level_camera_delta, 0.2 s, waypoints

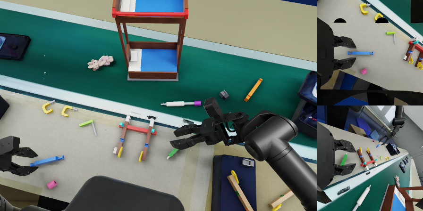R 63 792 202, -80 59 -4, 31 48 82, 50. L -482 840 122, 25 97 6, 24 0 -97, 41. Camera 881, 0 92 39, 100 0 0

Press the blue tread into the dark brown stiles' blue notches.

R472486500466507518493 L501517499500500500501
